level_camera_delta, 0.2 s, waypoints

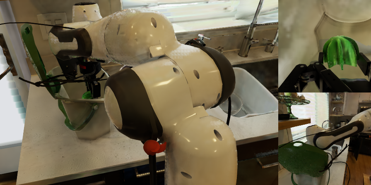R -169 620 704, -3 99 -12, -43 10 90, 58. Camera 770, 1 64 76, 100 -1 0

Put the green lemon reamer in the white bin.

R498544497489501501460
